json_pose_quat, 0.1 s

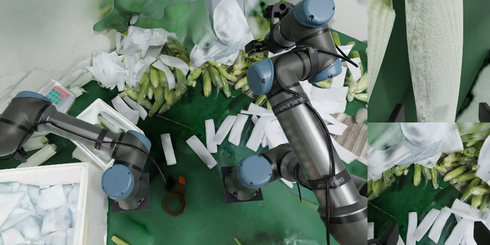R 376 -304 680, 49 1 -87, 2 -100 0, 88. L 269 906 72, -49 -24 -84, -68 -50 54, 87. Camera -195 13 1270, 46 -2 -89, -7 -100 -1
{"right": {"position": [0.376, -0.304, 0.680], "rotation": [0.003, -0.967, -0.008, -0.253], "gripper": 0.088}, "left": {"position": [0.269, 0.906, 0.072], "rotation": [0.229, 0.850, -0.444, -0.167], "gripper": 0.087}}

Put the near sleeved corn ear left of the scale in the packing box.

{"left": {"position": [0.262, 0.903, 0.062], "rotation": [0.228, 0.851, -0.443, -0.168], "gripper": 0.088}}
